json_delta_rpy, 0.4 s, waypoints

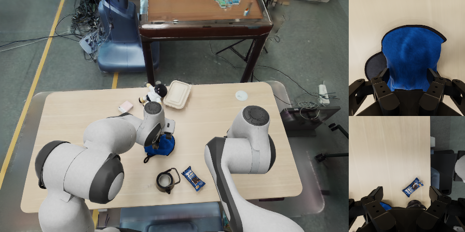R 335 -241 318, 2 0 -100, -100 -2 -2, 85. L 489 66 61, 0 1 -100, -99 10 1, 70. Camera 35 -40 1173, 47 2 -88, 4 -100 0

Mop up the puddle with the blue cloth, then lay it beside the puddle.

{"left": {"position": {"x": -0.8, "y": 6.8, "z": -22.7}, "rotation": {"roll": 0.0, "pitch": -0.2, "yaw": 0.0}}}
